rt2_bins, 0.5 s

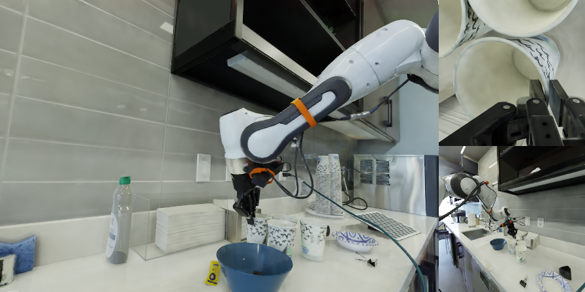R 661 15 111, 4 -39 -92, -17 90 -39, 9. Camera 221 560 277, 75 -66 9, -67 -74 6

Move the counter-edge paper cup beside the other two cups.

0 128 128 127 127 127 128 231
